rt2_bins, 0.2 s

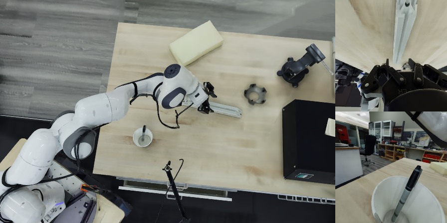R 791 -393 79, 21 -55 -81, 93 36 0, 70. Camera 352 -442 1355, 22 15 -96, 57 -82 0

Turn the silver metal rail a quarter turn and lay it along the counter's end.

0 131 127 117 128 128 128 53
